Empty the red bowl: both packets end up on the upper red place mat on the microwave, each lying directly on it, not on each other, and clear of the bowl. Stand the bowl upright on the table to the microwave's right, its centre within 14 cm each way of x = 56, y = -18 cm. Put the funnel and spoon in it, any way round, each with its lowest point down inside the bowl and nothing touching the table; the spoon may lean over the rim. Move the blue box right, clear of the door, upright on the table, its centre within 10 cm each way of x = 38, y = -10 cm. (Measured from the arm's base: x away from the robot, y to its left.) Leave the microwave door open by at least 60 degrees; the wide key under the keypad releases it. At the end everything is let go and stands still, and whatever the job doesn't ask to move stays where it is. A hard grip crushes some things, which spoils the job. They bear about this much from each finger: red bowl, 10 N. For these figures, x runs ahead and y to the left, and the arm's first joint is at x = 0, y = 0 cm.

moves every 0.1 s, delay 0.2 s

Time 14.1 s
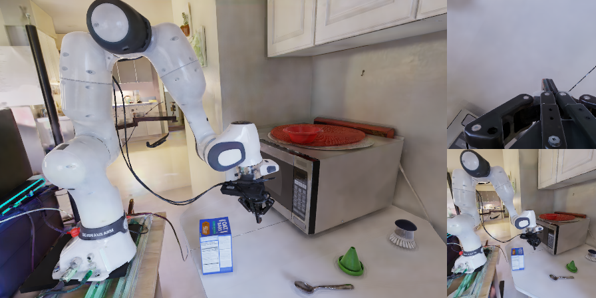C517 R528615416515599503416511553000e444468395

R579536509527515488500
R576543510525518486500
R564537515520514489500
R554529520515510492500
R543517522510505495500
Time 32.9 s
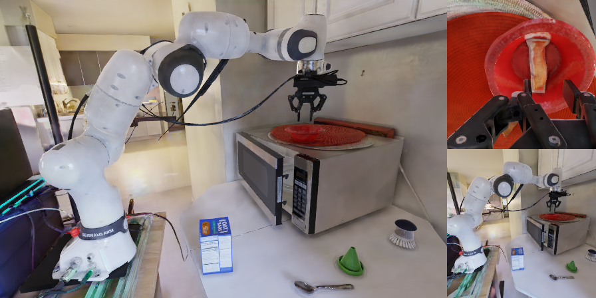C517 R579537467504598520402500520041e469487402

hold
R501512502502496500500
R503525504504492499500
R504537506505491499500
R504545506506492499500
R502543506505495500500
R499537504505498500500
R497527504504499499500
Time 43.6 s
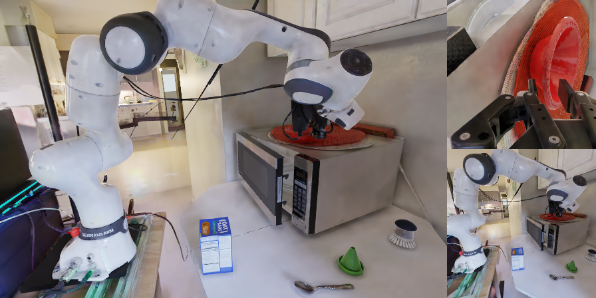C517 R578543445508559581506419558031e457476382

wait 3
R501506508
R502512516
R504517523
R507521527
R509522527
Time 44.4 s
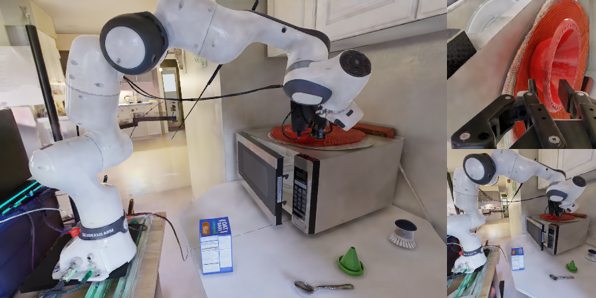C517 R577544446507559581506419558031e457477382

R509521526
R509518520
R509515516
R509510510
R508506506
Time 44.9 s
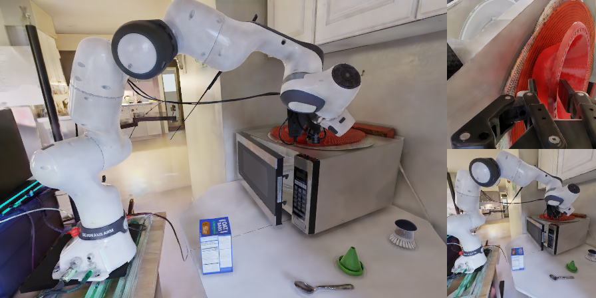C517 R577550455507559581506419558031e459478384

R508504504
R508503504
R508503504
R508503504
R507503504500500499485
R505502503500500500485
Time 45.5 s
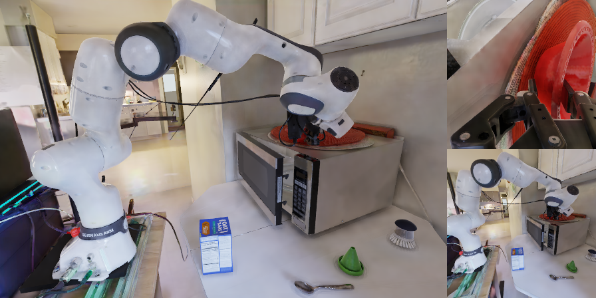C517 R578552456507559581506419558031e460479384

R505500501500500500488
R504499499
R503499499
R501500499
R500500499
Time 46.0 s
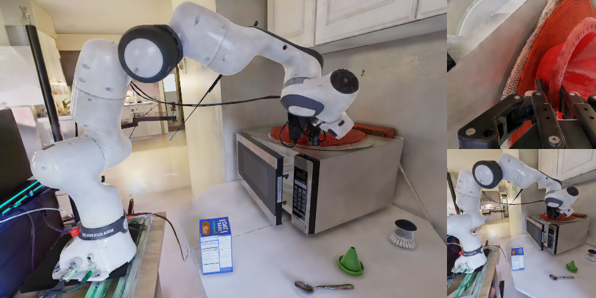C517 R579553457508558581506419558016e461480384

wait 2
R499501499
R498501499
R498501499
R498500499
R498500499
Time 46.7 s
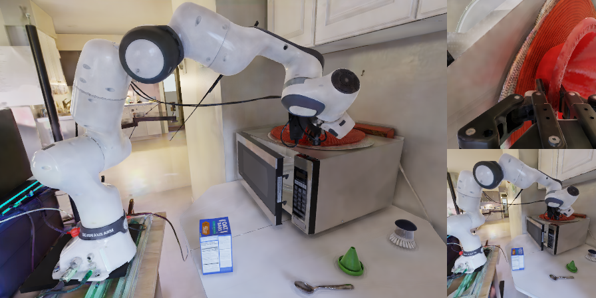C517 R580552457508558581506419558016e462480384

R498500499
hold
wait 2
R499494501
R499490503
R499482504
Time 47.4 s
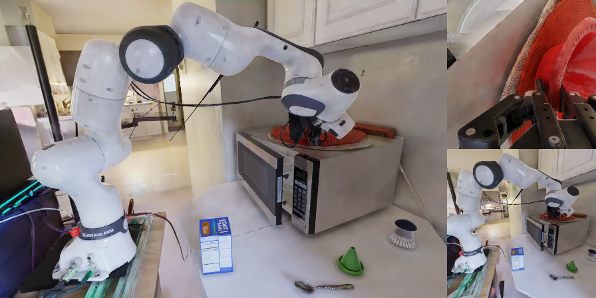C517 R580553457508559581506419558016e462480384

R499476504
R498473502
R497472500
R497480499
R496489499
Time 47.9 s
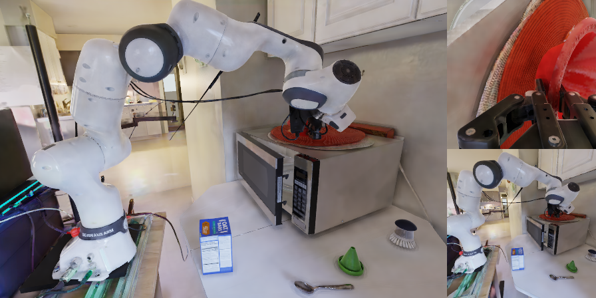C517 R581546459508559581506419558016e461479385

R496496499
R497500499
R497500498
R497500499
R497500499
R497500499
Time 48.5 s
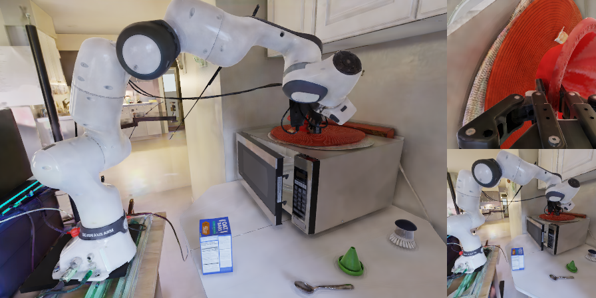C517 R580543459508559581506419558016e460478385

R498500499
R498500499
hold
hold
hold
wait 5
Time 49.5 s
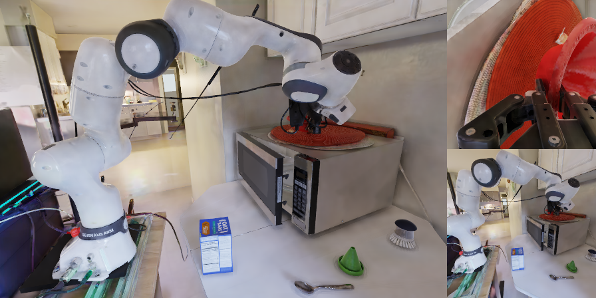C517 R580543458507559580506419559016e459478385

hold
R498500491
R495500481501502499500
R489501464501503499500
R484501451501504499500
R479500441502505499500
R475499437502505498500
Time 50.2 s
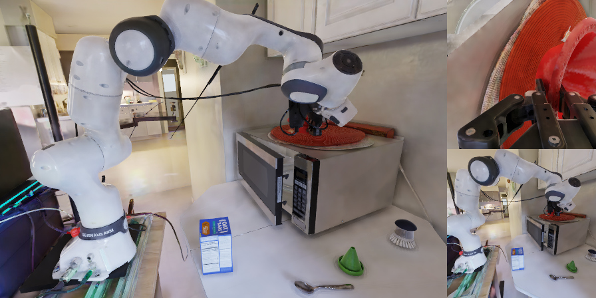C517 R579544452509560580508420559016e457476384

R473499436502505498500
R473500437501505498500
R473500438501505498500
R474500439501505498500
R475500440502505497500
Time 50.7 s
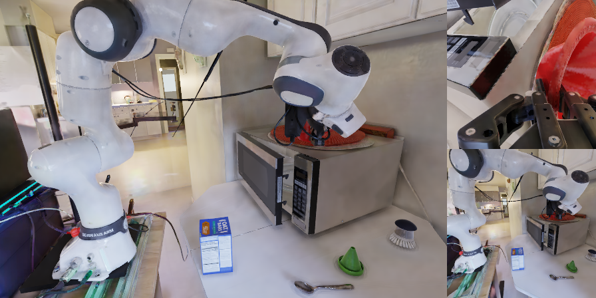C517 R571545426515560579513420559016e447471380

R476500440502506497500
R477501441502506497500
R477503441502505497500
R476510445502505497500
R476518448502504497500
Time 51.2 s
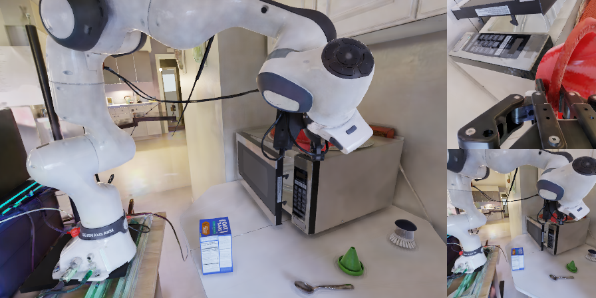C517 R562546399521561577519421558016e439467379

R476533459502504497500
R476544469502503497500
R478555485502501496500
R482562496502501496500
R487568505501501496500
